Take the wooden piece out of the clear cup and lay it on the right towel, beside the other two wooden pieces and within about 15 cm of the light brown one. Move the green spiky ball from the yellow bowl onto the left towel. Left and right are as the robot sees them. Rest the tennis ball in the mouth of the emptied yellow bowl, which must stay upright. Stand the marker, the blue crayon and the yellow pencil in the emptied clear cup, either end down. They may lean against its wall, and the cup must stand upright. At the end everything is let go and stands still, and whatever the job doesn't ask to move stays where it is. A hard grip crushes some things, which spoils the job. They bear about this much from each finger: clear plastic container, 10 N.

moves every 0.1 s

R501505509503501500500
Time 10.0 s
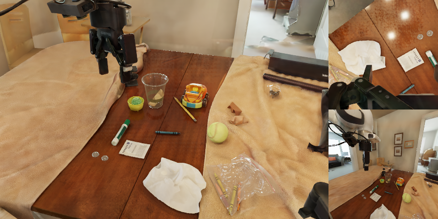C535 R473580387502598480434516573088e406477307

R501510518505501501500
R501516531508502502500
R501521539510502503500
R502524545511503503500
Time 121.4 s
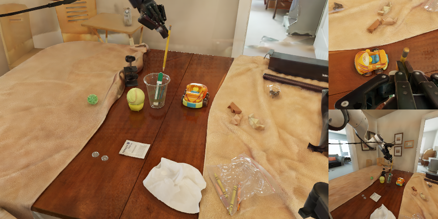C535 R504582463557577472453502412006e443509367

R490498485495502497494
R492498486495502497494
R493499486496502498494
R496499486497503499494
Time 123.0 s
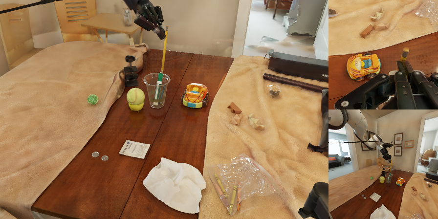C535 R502581459559574467451499413006e442508367

R499501502
hold
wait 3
R500510502
R500520504
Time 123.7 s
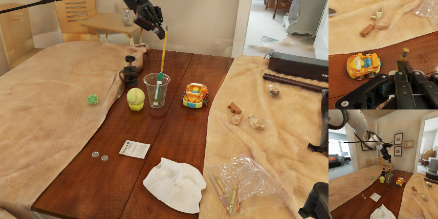C535 R502581459559574467451499413006e442508367

R500531505
R501540506
R503543507
R505542506
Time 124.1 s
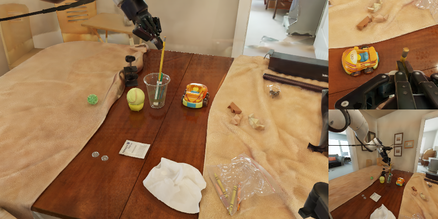C535 R500591459557575466451498413006e444511368

R507539506
R507537506
R507533506501498498494
R507530506501498498494
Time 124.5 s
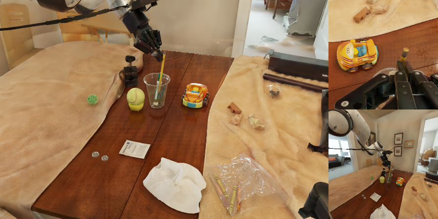C535 R500601459556576466450498413006e445514370

R507521506501498497494
R507518505501498497494
R507517505501498497494
R506514505501498497494
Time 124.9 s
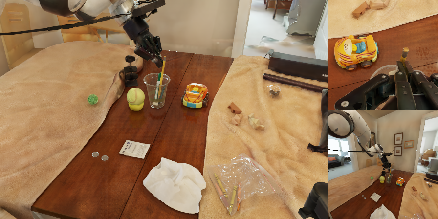C535 R500606459556576466450498413006e446516371

R507514505501498497494
R507513505500498497494
R507513505500498497494
R507513505500498497494
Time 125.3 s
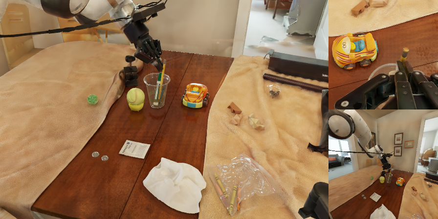C535 R500609459556576466450498413006e447517371

R506513506501498497494
R506512506501498497494
R506509506501498497494
R507507505500498497494
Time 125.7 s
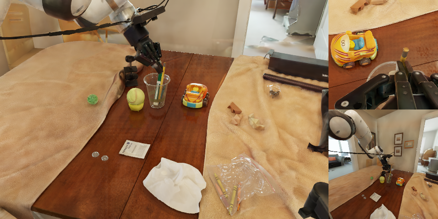C535 R500611459556576466450498413006e447517371

R507505505500498497518
R507504505500498497518
R507504506501498497517
R506504506501498497508
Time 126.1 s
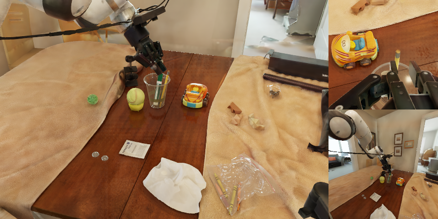C535 R501612459557576467451499413024e447518372

R505504505500499497500
R503503503
R501501503
R499499504
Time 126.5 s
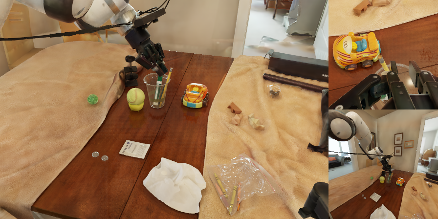C535 R502613460558574467452499412024e447518372

R499498503
R500498503
hold
hold
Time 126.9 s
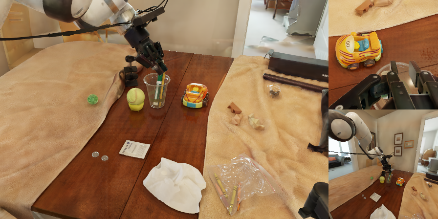C535 R502612461559574468452500412024e447519373

hold
hold
hold
R499500498
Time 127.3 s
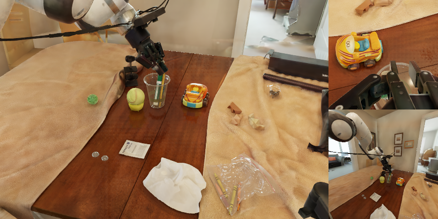C535 R502613461559574467451500413024e447519373

R499499498
R499499498
R499499498
R499499498
R499499499
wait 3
R495490501
R491482502
R485471502500499501540
R481462501500499501540
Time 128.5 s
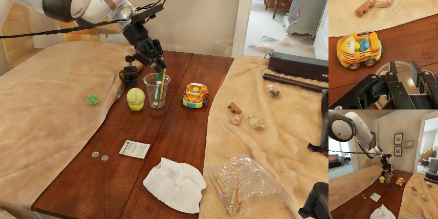C535 R500609462559574467451500413032e446518373

R479456496500499501540
R479454491500499501540
R480455487500499501540
R481457482499499501531
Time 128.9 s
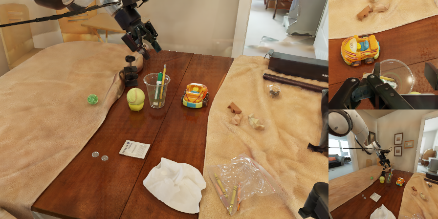C535 R494596462558574468451501413071e443512370

R483464481499499501522
R486470481499499500512
R491481484
R496490486
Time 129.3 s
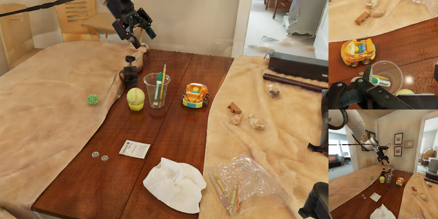C535 R490588460559574468451501413088e440507367

R499497488
R500500489
R500501490
R500499492
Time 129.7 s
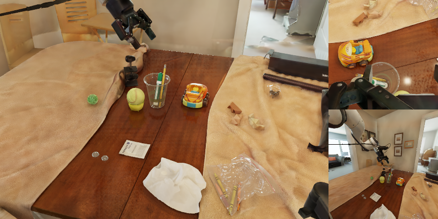C535 R490588458559574467451500413088e440506366

R500498496
R499498499
R499499502
R500501503
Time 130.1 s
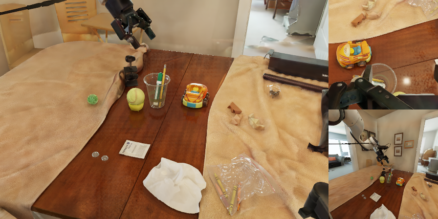C535 R490587457559574467451500413088e440504365

R500502503
R501502503
R501502502
R501501502
R501501502
R501501502
R501501502
R501501502
R501501502
R501501502
R501501502
R501501502
R501501502
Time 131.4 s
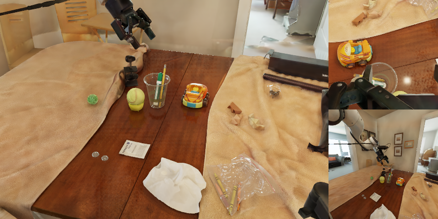C535 R490587457559574468451500413088e440504365

hold
hold
hold
hold
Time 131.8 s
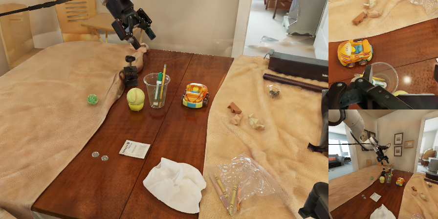C535 R490587457558575468451500413088e440505365

hold
hold
hold
hold
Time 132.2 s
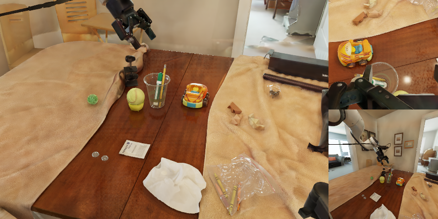C535 R490587457558575468451500413088e440505365

hold
hold
hold
hold
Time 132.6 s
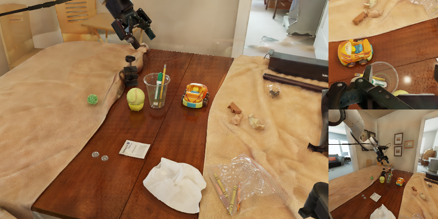C535 R490587458558575468452500413088e440505365

hold
hold
hold
hold
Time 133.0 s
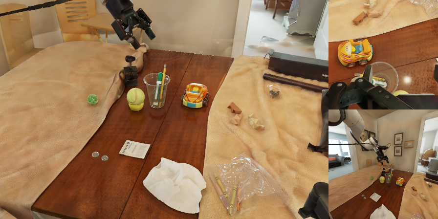C535 R490587458558575468451500413088e440505365

done
